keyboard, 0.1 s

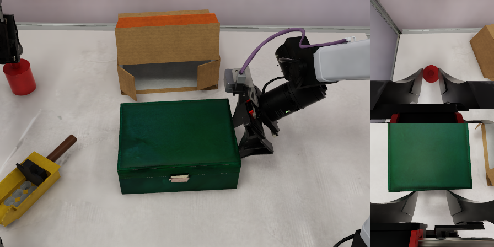R 111 642 548, -80 60 -4, -6 -2 100, 79. L -395 578 759, 3 40 92, 100 0 -3, 39. Camera 699, 1 74 67, 100 -1 0

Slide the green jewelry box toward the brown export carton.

R> d5 r2 s2 q1
